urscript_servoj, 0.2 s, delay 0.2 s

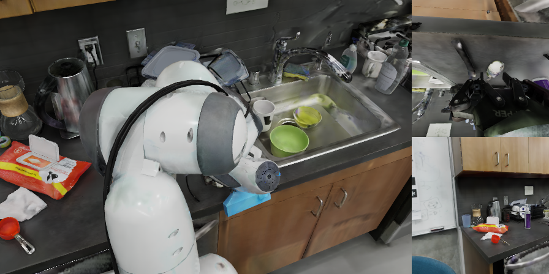R joints 17 10 -53 -147 108 144 -138, 441 -257 20, 69 7 -72, -9 100 1, 55. Camera -219 35 881, 67 -26 -70, -35 -94 2
servoj([0.2944, 0.1705, -0.9246, -2.5604, 1.8789, 2.5190, -2.4061])
rq_move(89)

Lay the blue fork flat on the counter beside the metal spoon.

servoj([0.3100, -0.0848, -0.9250, -2.5709, 1.6844, 2.7152, -2.2575])
rq_move(166)
